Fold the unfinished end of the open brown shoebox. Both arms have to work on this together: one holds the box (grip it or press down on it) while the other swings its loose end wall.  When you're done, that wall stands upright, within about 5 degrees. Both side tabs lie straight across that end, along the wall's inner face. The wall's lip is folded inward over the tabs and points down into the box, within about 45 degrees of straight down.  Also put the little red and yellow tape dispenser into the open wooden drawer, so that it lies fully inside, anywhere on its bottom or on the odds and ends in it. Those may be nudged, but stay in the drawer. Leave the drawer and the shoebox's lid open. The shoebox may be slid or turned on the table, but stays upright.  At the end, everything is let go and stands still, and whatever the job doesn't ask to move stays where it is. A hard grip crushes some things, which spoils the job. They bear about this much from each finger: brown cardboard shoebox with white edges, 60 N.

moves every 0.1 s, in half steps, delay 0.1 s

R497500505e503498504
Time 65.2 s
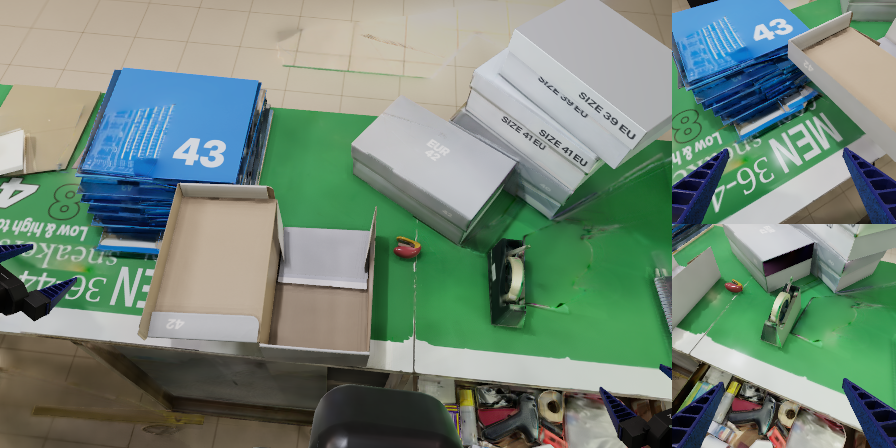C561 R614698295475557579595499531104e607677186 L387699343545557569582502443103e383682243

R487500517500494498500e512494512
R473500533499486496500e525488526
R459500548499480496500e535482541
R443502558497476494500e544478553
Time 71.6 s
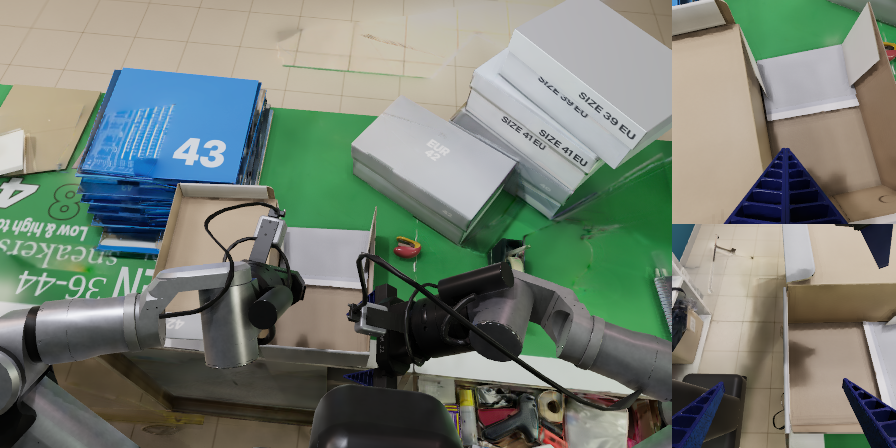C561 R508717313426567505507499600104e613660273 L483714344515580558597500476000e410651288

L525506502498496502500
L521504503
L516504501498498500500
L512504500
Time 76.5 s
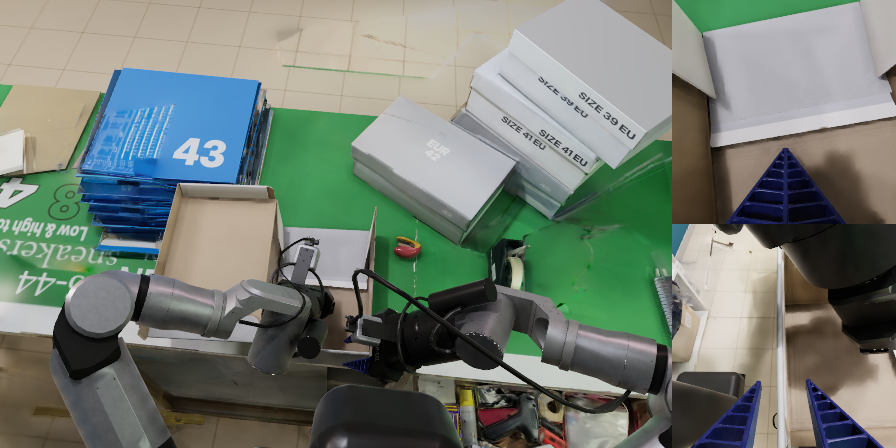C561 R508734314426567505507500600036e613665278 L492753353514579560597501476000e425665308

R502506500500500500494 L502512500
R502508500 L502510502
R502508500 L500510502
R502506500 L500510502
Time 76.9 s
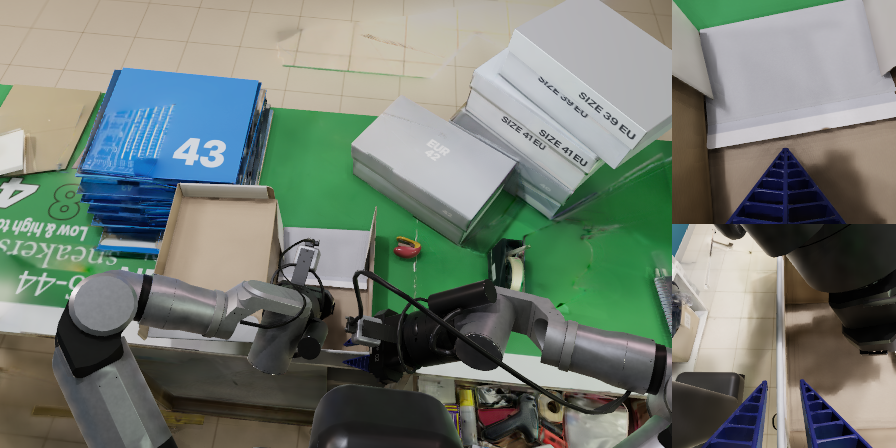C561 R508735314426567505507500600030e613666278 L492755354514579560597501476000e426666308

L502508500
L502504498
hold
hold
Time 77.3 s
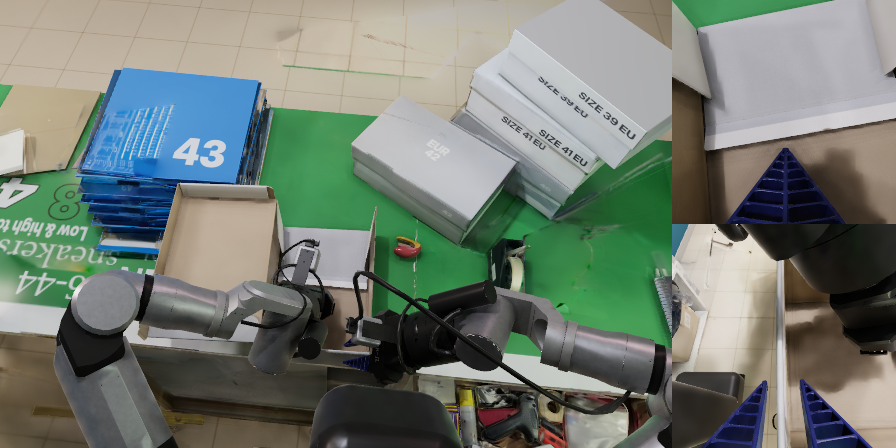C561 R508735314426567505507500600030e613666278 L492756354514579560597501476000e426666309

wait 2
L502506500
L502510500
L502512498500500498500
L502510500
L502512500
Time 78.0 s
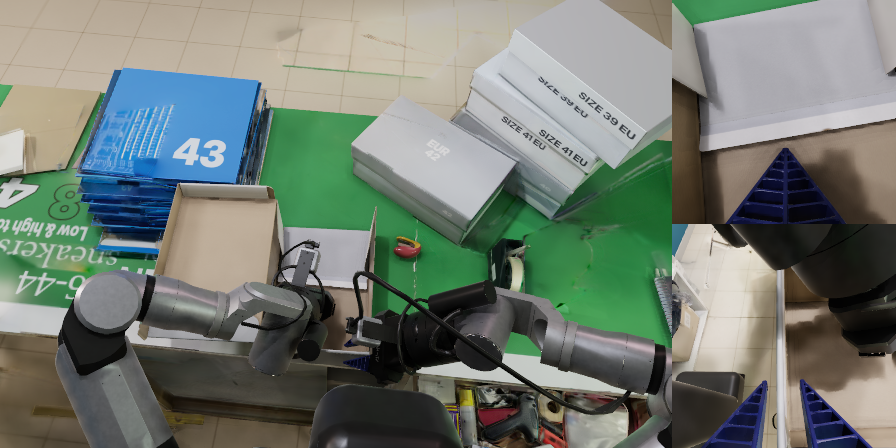C561 R508735314426567505507500600030e613666278 L492757354515578560597500476000e426667309

L504512497
L500500500
L500500500500500500500
L500500500
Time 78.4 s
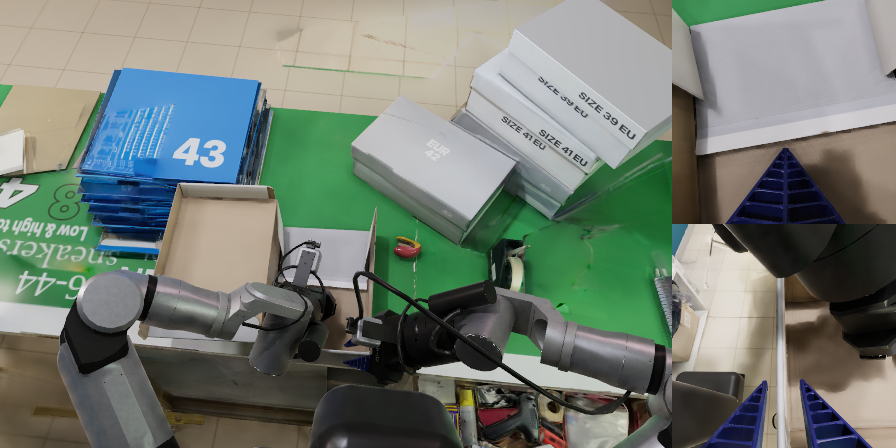C561 R508735314426567505507500600030e613666278 L493757355515578561597500476000e426668309

hold
hold
hold
R500500500500500500495 L500498500
R500500498500500500495 L498496502
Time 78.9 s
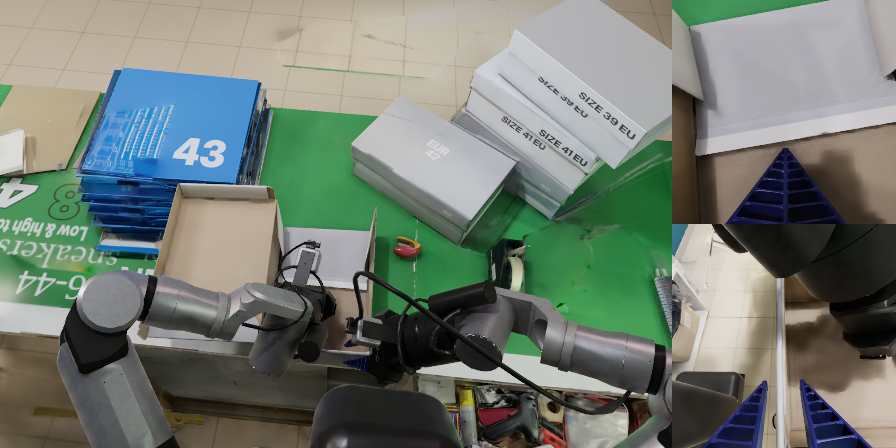C561 R508735314426567505507500600028e613666278 L493757354515578561597500476000e426668309

R500500498500500500492 L499496506
R500500498500500500494 L500496510
R500498498500500500492 L502496510
R500498498500500500494 L502496510
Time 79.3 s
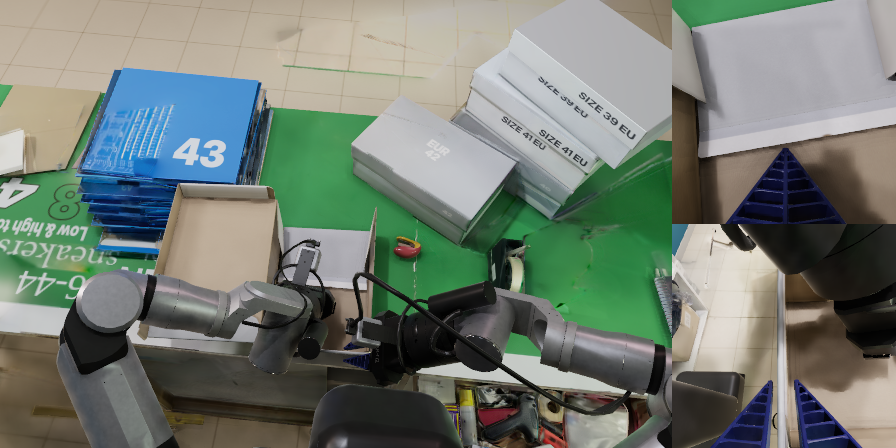C561 R508736313426567505507500600018e613666278 L493757355515578561597500476000e426668309

R500498500500500500491 L502496510
R500498500500500500494 L502496510
R500498500500500500488 L501496508
R500498500500500500491 L501496508
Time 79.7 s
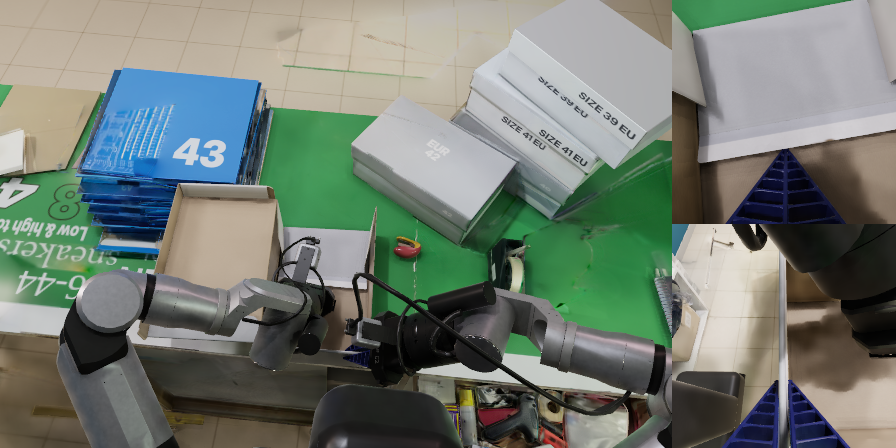C561 R508736313426567505507500600008e613666278 L493757356515578561597500476000e426668309

R500500500500500500494 L501496506
R500500500500500500494 L501496504
R500500498500500500494 L501496504
L501496504
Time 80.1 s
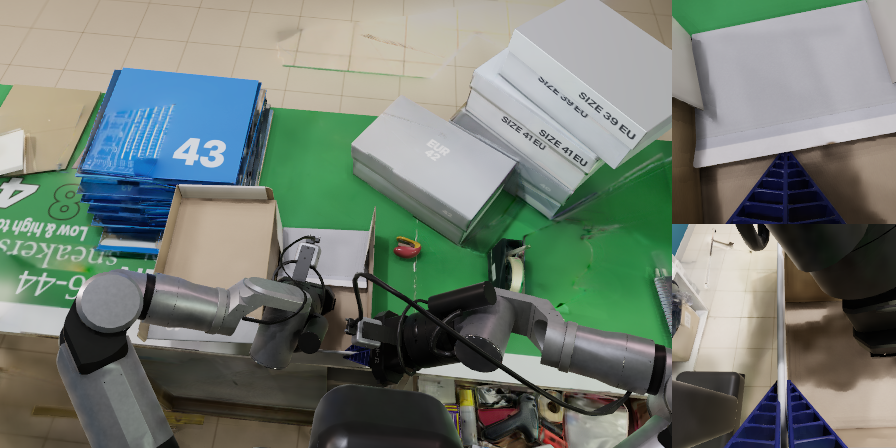C561 R508735313426567505507500600007e613666278 L493757357515578561597500475000e426668309

L500496502
hold
hold
hold
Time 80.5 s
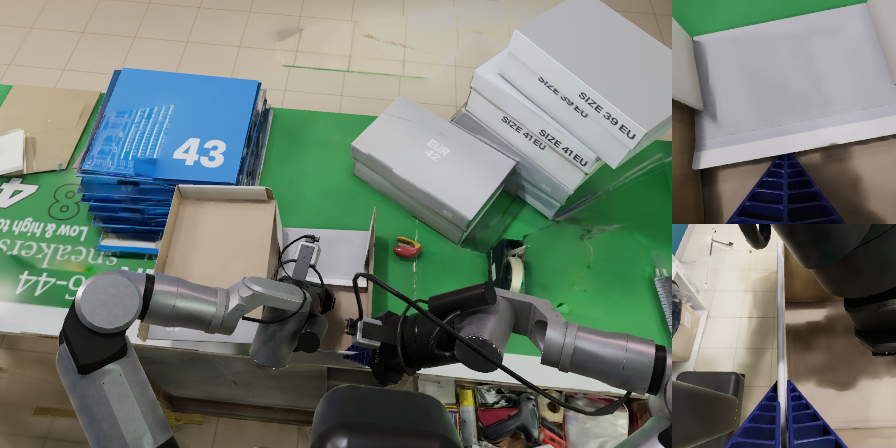C561 R508735313426567505507500600007e613666278 L493757357515578561597500476000e426668309

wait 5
L500496502
L499492504498500500500
L499480506
L500470510
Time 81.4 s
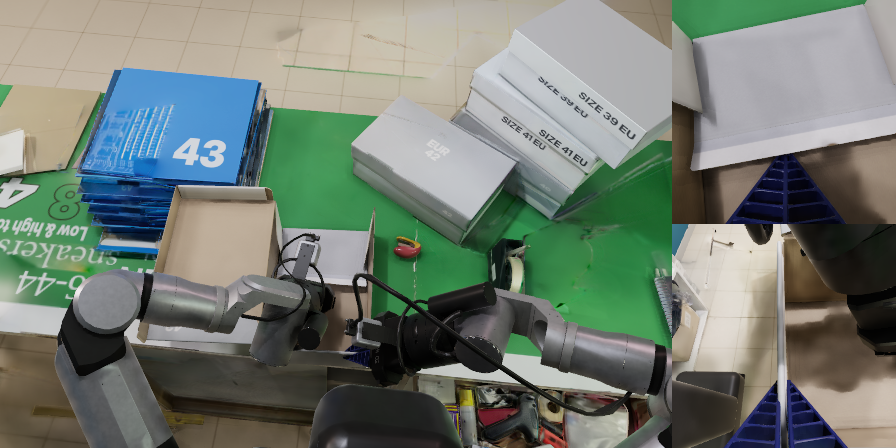C561 R508735313426567505507500600007e613666278 L493755357515579560597500475000e426666308

L504448524506498499500
L504432538511496496500
L506428558515490495514
L506436568516486497510
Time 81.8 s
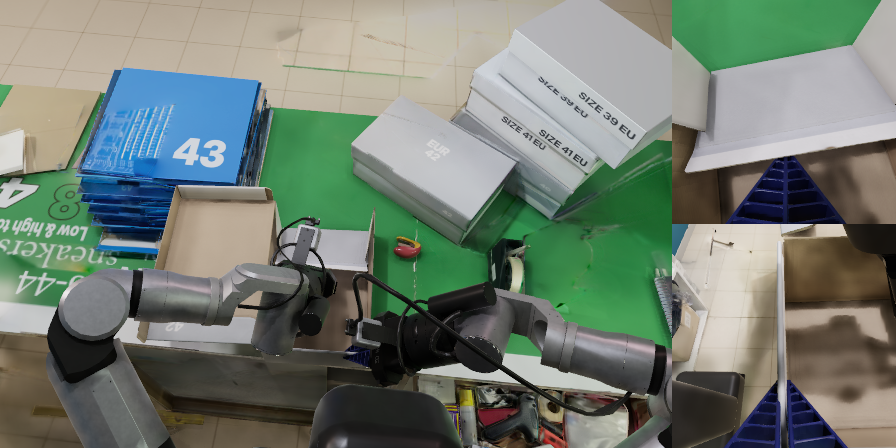C561 R508735313426567505507500600007e613666278 L493743365514574565598500479003e426662307

L512452571510486498538
L511468567506486499531
L507480552504490499518
L506484550500490500539
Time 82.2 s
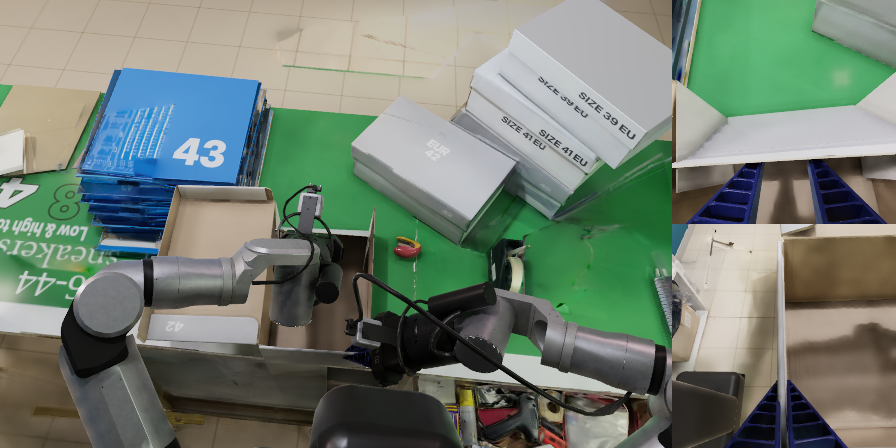C561 R508735313426567505507500600007e613666278 L495735377509570570599500487041e432661309

L508486559500486500537
L508486558502492500540
L502492548500498500531
L495488529502492514518
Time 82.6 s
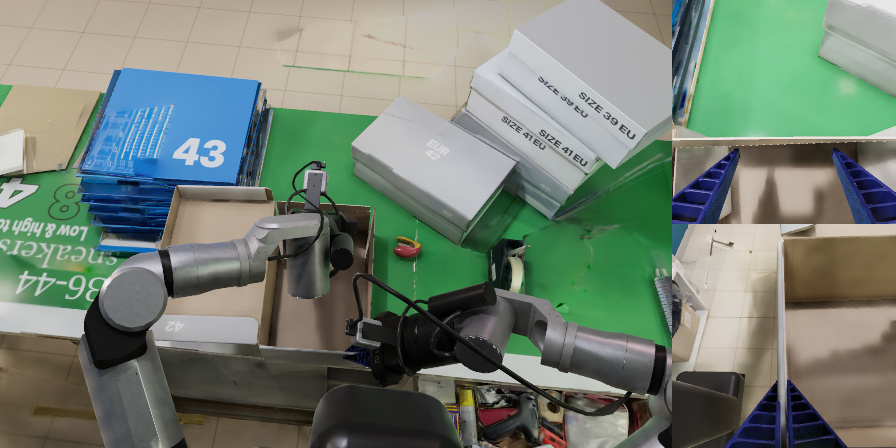C561 R508735313426567505507500600007e613666278 L497732388505570571600500492097e439662311

L493482509507488527506
L496472499510492535500
L488466500510494537500
L491470506505506532500
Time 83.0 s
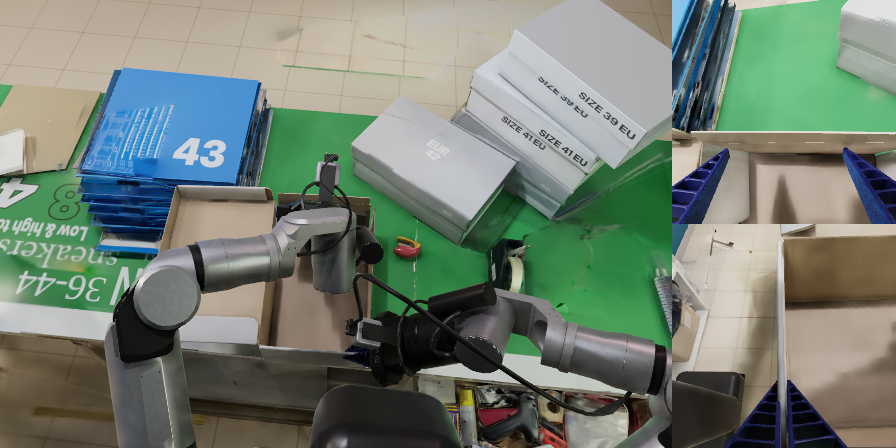C561 R508735313426567505507500600007e613666278 L495727389485565575597523499103e447660311

L490476510500518524500
L491490516498526514500e468506501
L495498521495532509500e452510502
L498518514494528499500
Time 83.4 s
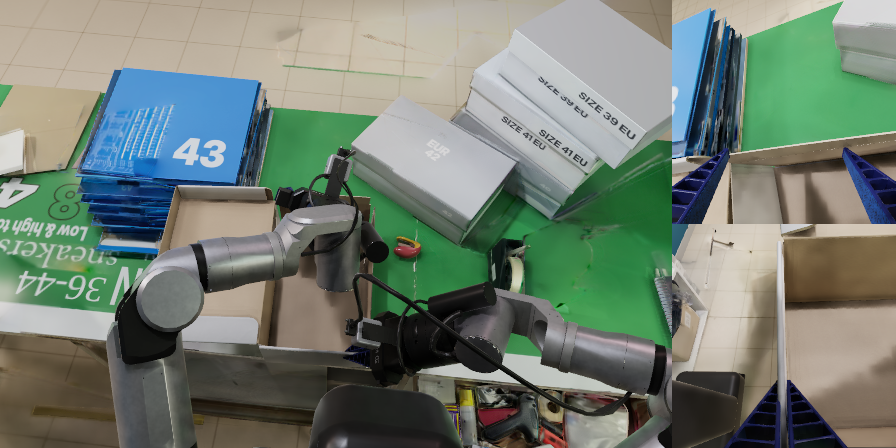C561 R508735313426567505507500600007e613666278 L494723393491564577591536481103e447660311

L500526512494520491500
L498532500497498494500
L498528490501478496500
L504524485504472501500
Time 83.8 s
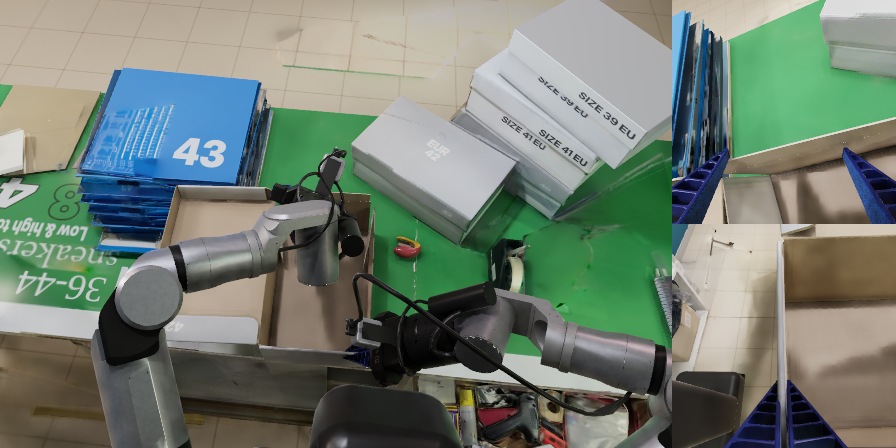C561 R508735313426567505507500600007e613666278 L494727393495564576593531480103e444662312

L497524484505468503500
L499520484501480504500
L498508488500492502500
L495500481500502498500e480504501
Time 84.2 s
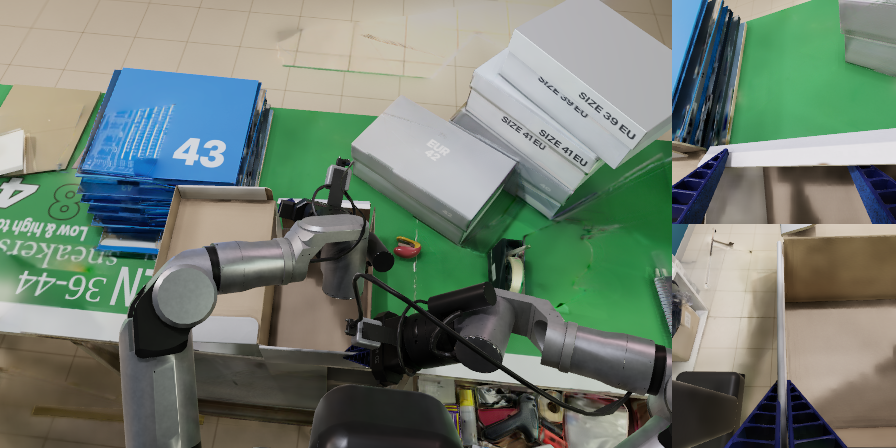C561 R508735313426567505507500600007e613666278 L494730390483563576595532495104e450663313

L497498472498508498500e467502499
L496500478
L501500482500504500500
L497498482
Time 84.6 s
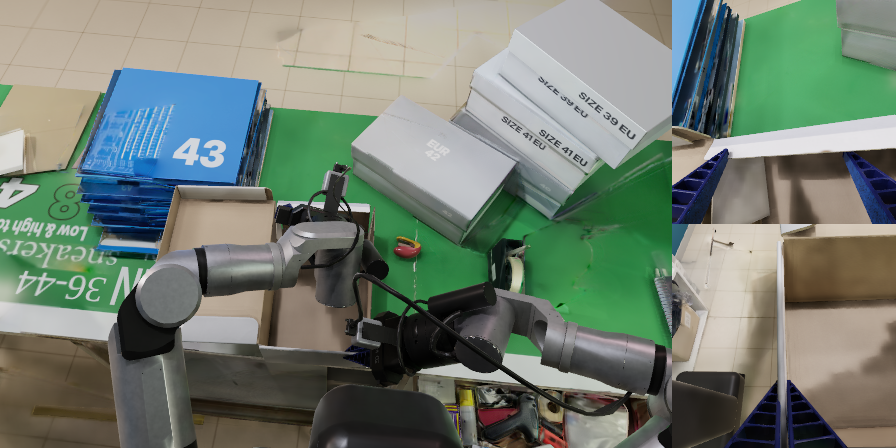C561 R508735313426567505507500600007e613666278 L494730386486563576595531491104e446663313

L497496484
L500496488500502498500
L500498488
L498498488
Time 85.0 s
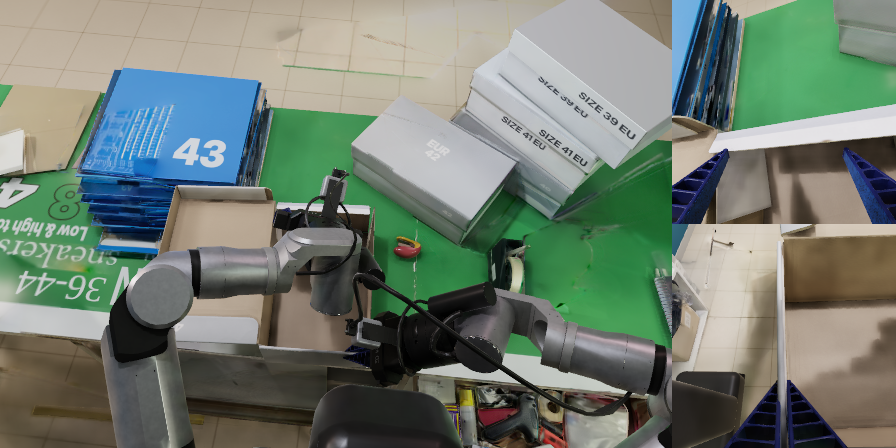C561 R508735313426567505507500600007e613666278 L493729383488563576595530490104e445662312

L500498488
L499498492
L499500496
hold
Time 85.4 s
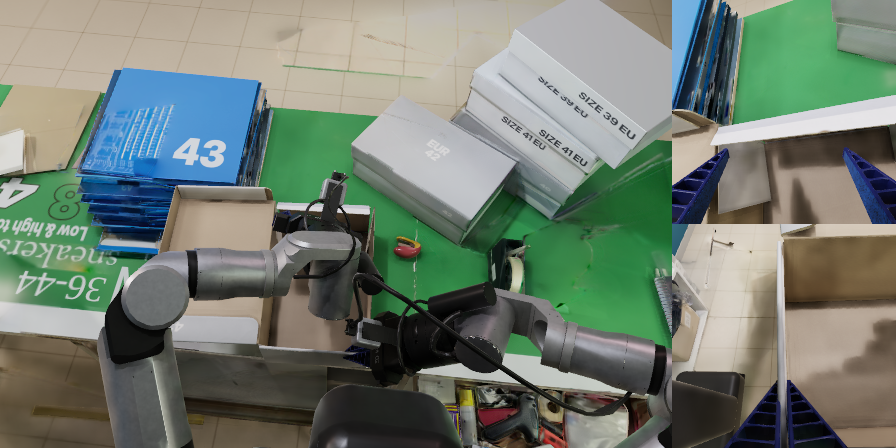C561 R508735313426567505507500600007e613666278 L493728382488564576595530490104e444662312

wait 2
L501506492496488490500
L502512486493476481500
L504514485492472479500
L502516486492470479500
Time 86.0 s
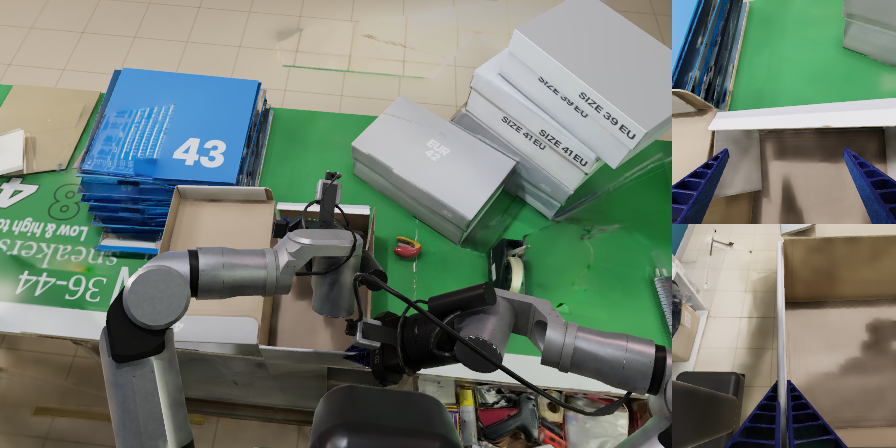C561 R508735313426567505507500600007e613666278 L493730379485568572598519503104e445662312

L501514484492470479500
L501514484492470479500
L501512484493470481500
L497512482493470481500
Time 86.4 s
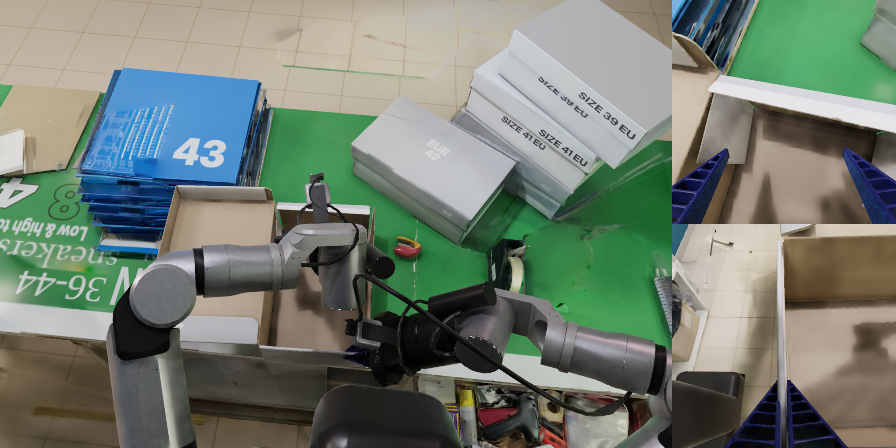C561 R508735313426567505507500600007e613666278 L493733375480575564597505525104e447663313

L485508472496468489500
L474506464500464498500
L468504477500476502500
L461502495498488502500
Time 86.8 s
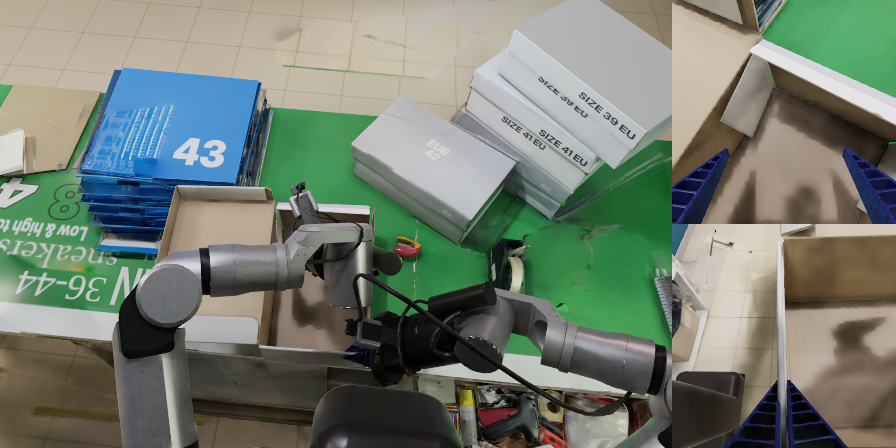C561 R508735313426567505507500600007e613666278 L490734370471577558590500544104e448664313

L464502516500492500500
L483504529
L494504538
L497504541e516502501
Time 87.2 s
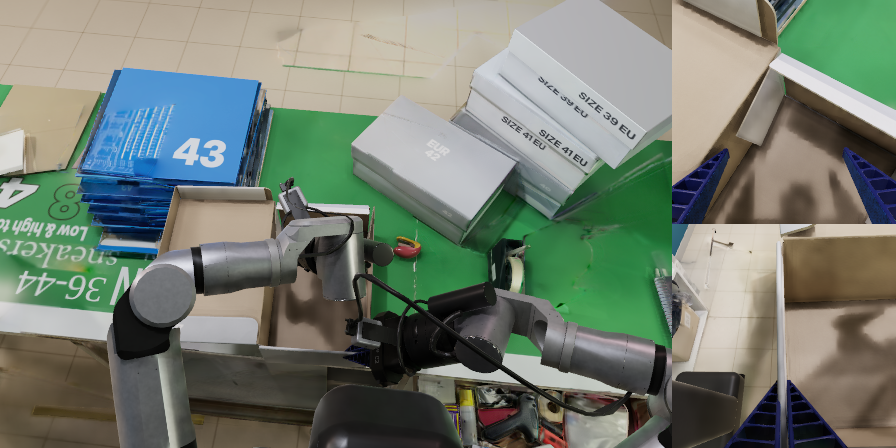C561 R507735313426567505507500600007e613666278 L485733375469577556588500548103e447664313

L512504534498506502500e521502503
L527500528500512502500
L543502517504522499500
L550504510506530501500
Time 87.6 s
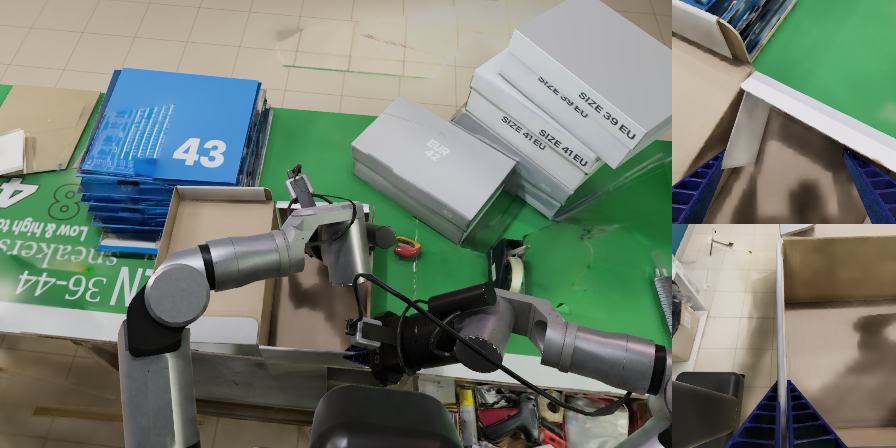C561 R507735313426567505507500600007e613666278 L490734380474576560592500540103e450665313

L548508508507536503500
L543508513507538503500
L528512520507536503500
L520512525506536501500
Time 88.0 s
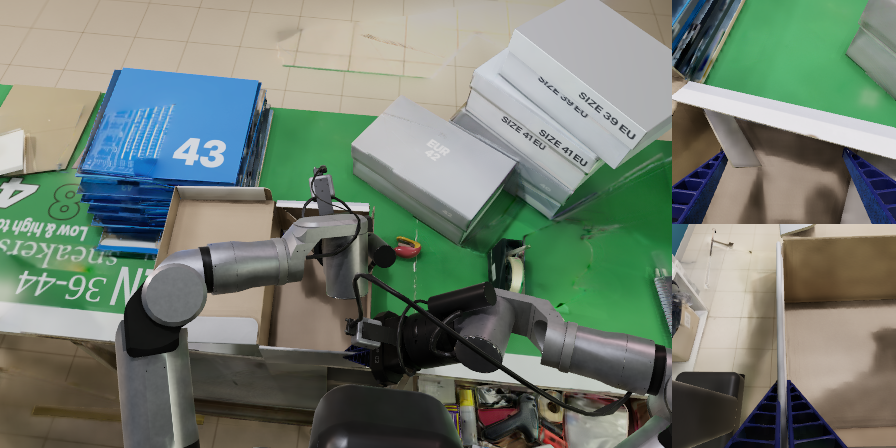C561 R508735313426567505507500600007e613666278 L500734384490572569599500514103e447665313

L511512516502536500500
L505508505500536500500
L503502479500536500500
L502498455500538500500
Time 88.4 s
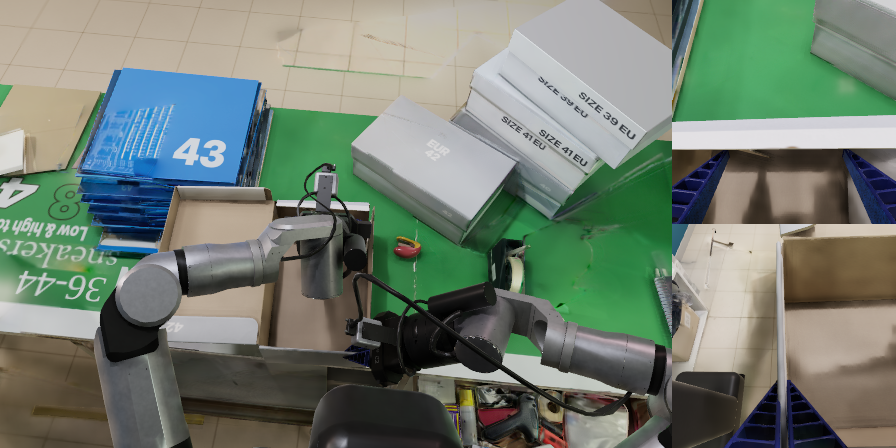C561 R508735313426567505507500600007e613666278 L501735385509571570599500487103e437666312

L505496444500540500500
L505496444500538500500
L511498443500538500500
L515500443498538500500
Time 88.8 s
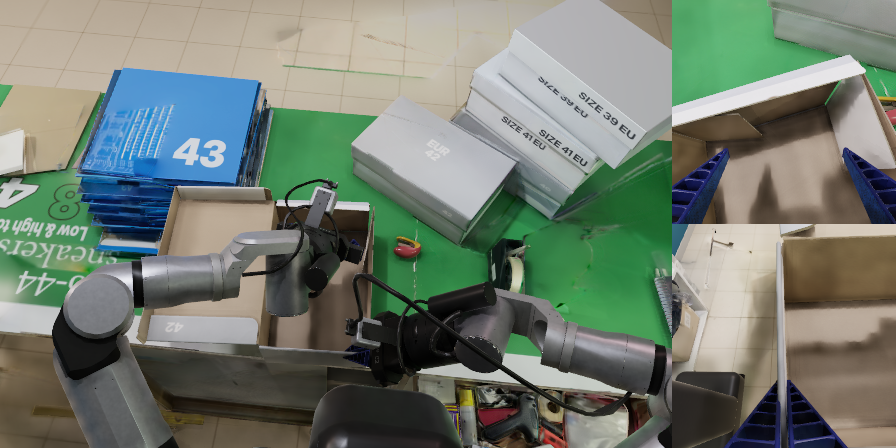C561 R508735313426567505507500600007e613666278 L503734373528570565591501459103e425664307

L524502449498534498500
L533500458500532498500
L538502483500518500500
L538502510
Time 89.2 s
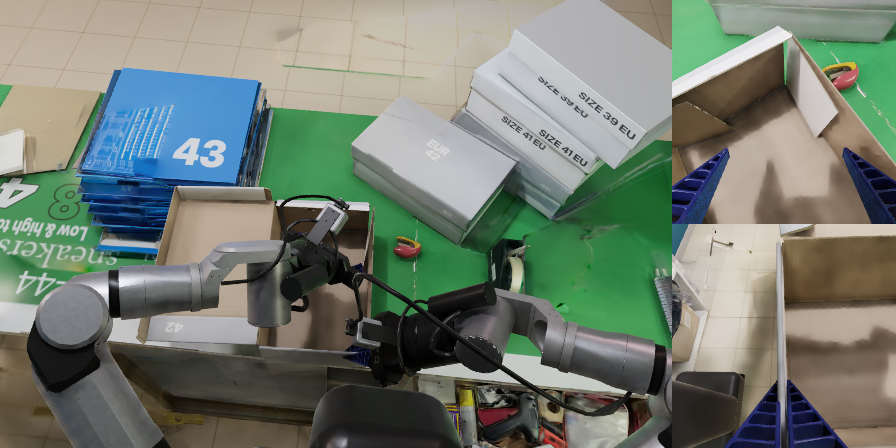C561 R508735313426567505507500600007e613666278 L508734365541571557581500441103e421664305

L525500526
L510498537
L505498540
L502502538
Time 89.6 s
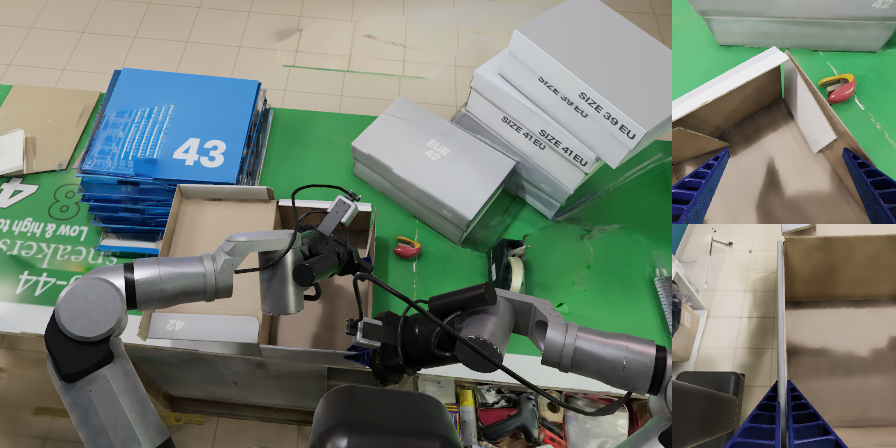C561 R508735313426567505507500600007e613666278 L512733372541571557581500441103e425665308

L477502532500490500500
L450504527500478500500
L442508528500470500500
L450510529498466500500
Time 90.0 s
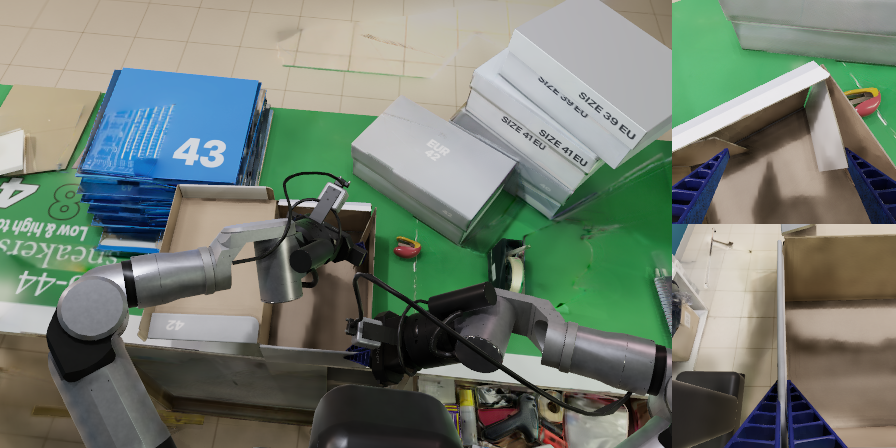C561 R508735313426567505507500600007e613666278 L504733378534570563588499453103e426665308

L462512529498464502500
L475510531500464502500
L487506518500480502500
L493504517500484502500
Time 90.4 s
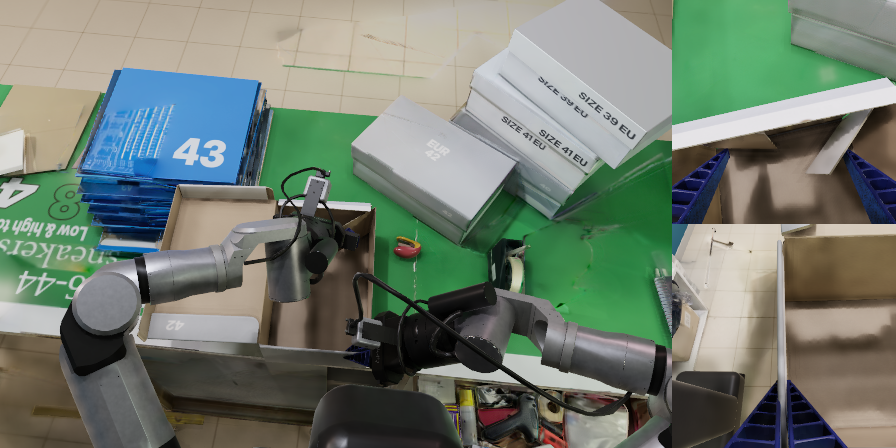C561 R508735313426567505507500600007e613666278 L499735383519571568597500474103e430666310

L494504523500478502500
L497506521500480500500
L495504517500484500500
L498504514500492502500
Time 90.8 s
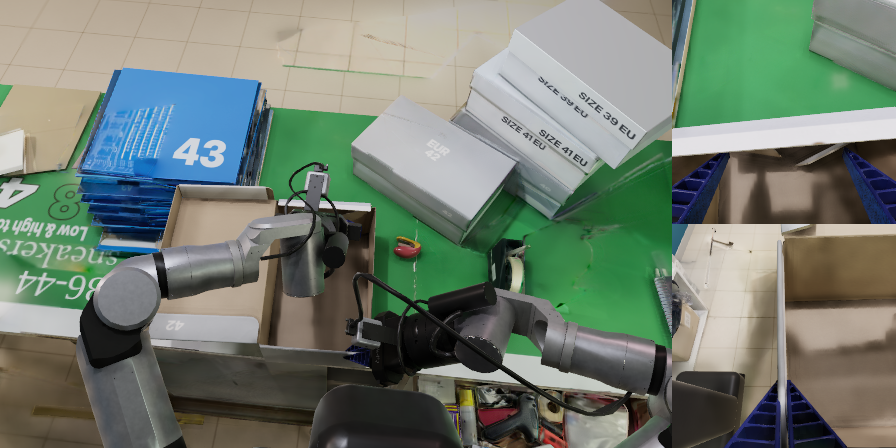C561 R508735313426567505507500600007e613666278 L498736387509571570599500488103e435666312

L506502511500496502500
L504502511
L506502511500496500500
L504504511
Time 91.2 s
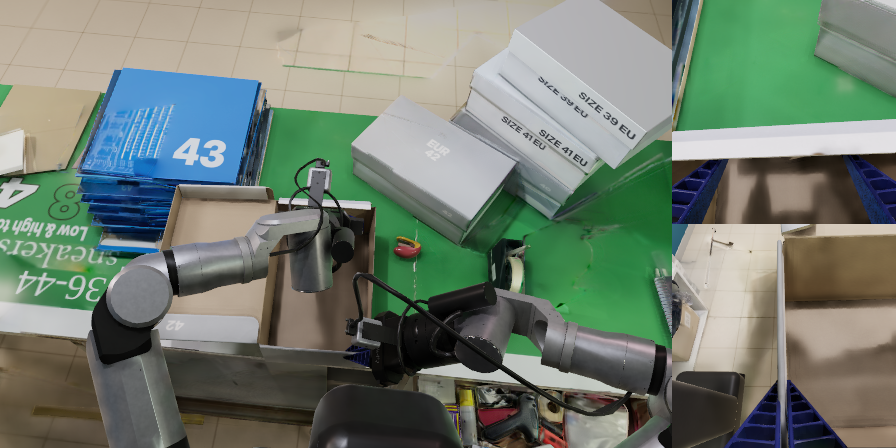C561 R508735313426567505507500600007e613666278 L499736389507571570600500490103e438667313

L503504506
hold
hold
hold
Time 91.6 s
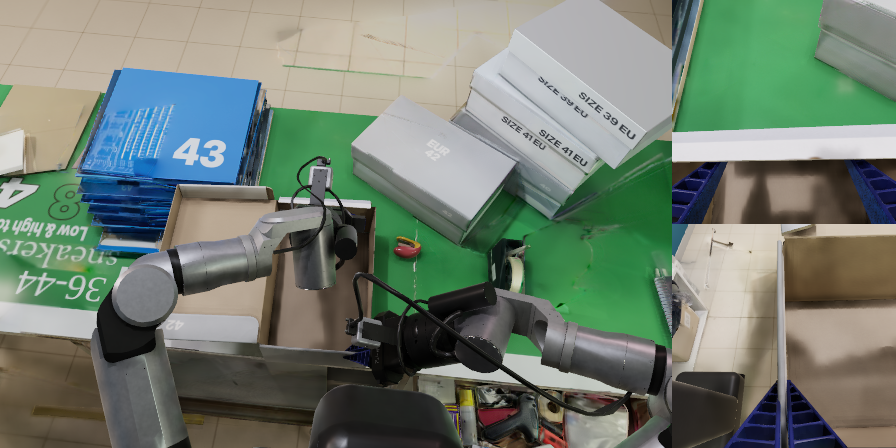C561 R508735313426567505507500600007e613666278 L499736390506571570600500491103e438666313

L495494485502498502500
L490486467
L489468459
L488456464
L492442487502510502500
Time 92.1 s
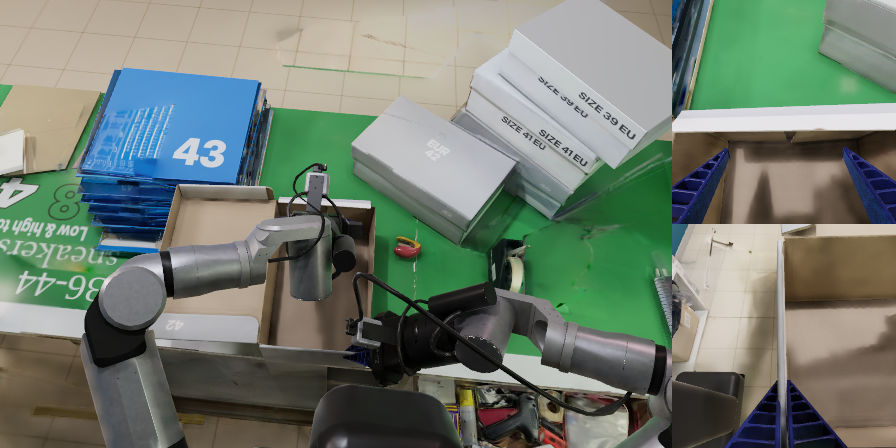C561 R508735313426567505507500600007e613666278 L497731383505571571600501492103e435663311

L493436507501518504500
L495454529502524498500
L498474545501530494500
L493506542497524494500
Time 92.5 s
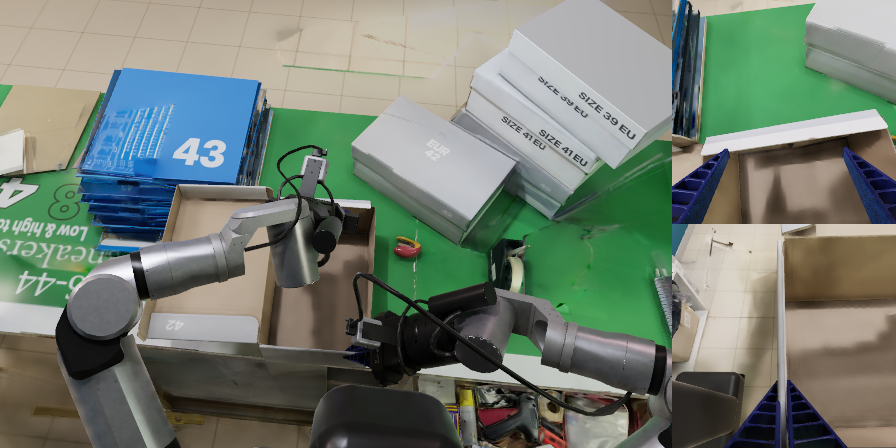C561 R508735313426567505507500600007e613666278 L496722388518570569596502473103e429661308

L497514539499518492500
L499522520499510494500
L495522509500502498500
L502522500
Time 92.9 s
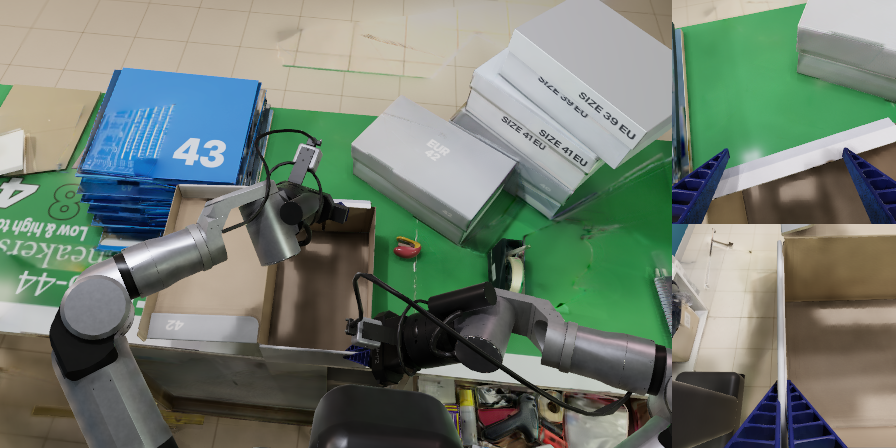C561 R508735313426567505507500600007e613666278 L495725393526570567594499465103e426665308

L501524496500502502500
L501522494501498504500
L501520494499494506500
L501516496499490508500
